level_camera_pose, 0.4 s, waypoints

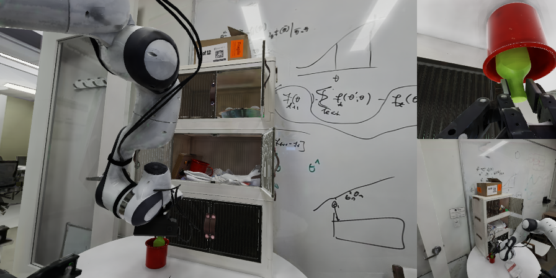R -175 305 821, -5 78 62, -100 0 -7, 25. Camera 423, 0 -8 100, 100 -4 0
R456576455495578562400500493025

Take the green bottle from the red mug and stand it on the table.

R456572455496577563400500493000
